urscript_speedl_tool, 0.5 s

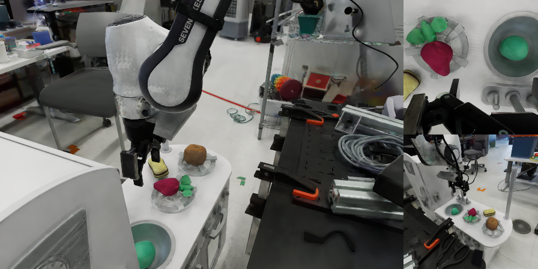R -129 426 498, 0 100 -1, -29 0 -96, 87. Camera 598, 0 54 84, 100 0 0

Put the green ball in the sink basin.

halt
